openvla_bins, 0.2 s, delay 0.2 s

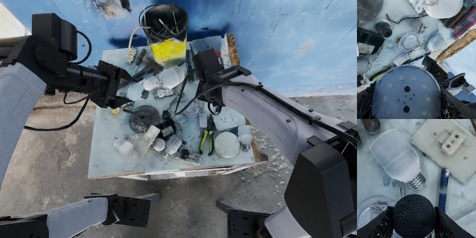R 122 -89 597, 15 -8 99, 95 29 -12, 38. L -133 -81 457, 57 3 82, 34 -92 -20, 53. Camera 613, -5 -38 -92

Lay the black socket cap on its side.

128 126 128 105 122 137 98 128 128 128 128 128 128 116
